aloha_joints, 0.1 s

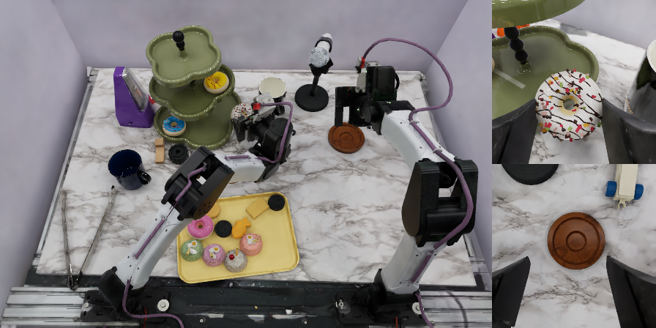R joints 4 103 80 -21 1 0, 477 -275 133, 71 4 -70, 6 -100 0, 86. L joints -44 149 102 45 -77 -2, 524 27 74, 84 54 -1, 54 -84 0, 65. Camera -165 16 955, 51 0 -86, 1 -100 0
[-0.762, 2.598, 1.783, 0.781, -1.348, -0.036, 0.76, 0.061, 1.803, 1.394, -0.366, 0.014, -0.007, 1.00]

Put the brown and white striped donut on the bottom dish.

[-0.760, 2.600, 1.792, 0.799, -1.375, -0.020, 0.29, 0.061, 1.803, 1.394, -0.366, 0.014, -0.007, 1.00]
